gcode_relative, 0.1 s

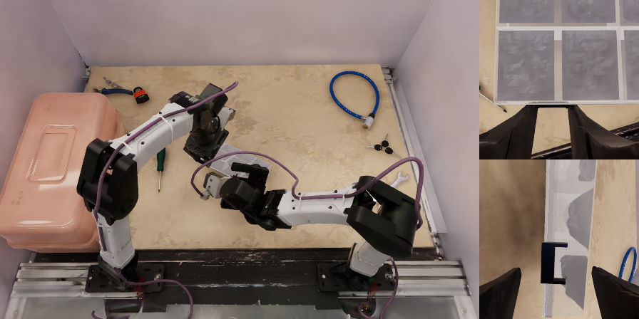R 260 -29 83, 78 21 -58, 62 -27 74, 75. L 312 105 110, 17 -9 -98, -48 -88 0, 32. Camera -164 8 965, 48 -1 -87, -1 -100 0

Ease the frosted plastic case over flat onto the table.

T1 G91 G1 X0.0 Y-0.3 Z-0.3 A0.0 B0.0 C0.0 S74.0
T2 G91 G1 X0.0 Y0.0 Z0.0 A0.0 B0.0 C0.0 S0.0
